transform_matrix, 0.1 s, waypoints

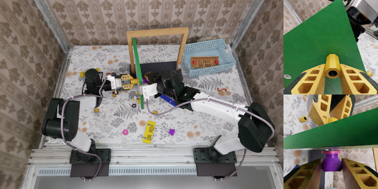R 309 18 226, 64 65 -41, 49 6 87, 33. L 302 92 224, 14 -99 -1, -89 -12 -45, 24. Camera -181 22 950, 49 3 -87, 0 -100 -3
right matrix: -0.594 0.488 0.639 0.309 0.755 0.063 0.653 0.018 0.278 0.871 -0.406 0.226; gripper: 0.033
left matrix: -0.442 -0.886 0.141 0.302 -0.071 -0.122 -0.990 0.092 0.894 -0.447 -0.009 0.224; gripper: 0.024

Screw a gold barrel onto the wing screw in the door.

right matrix: -0.601 0.491 0.631 0.307 0.748 0.066 0.660 0.020 0.282 0.868 -0.407 0.227; gripper: 0.000
left matrix: -0.948 -0.284 0.140 0.299 -0.136 -0.034 -0.990 0.092 0.286 -0.958 -0.007 0.226; gripper: 0.000
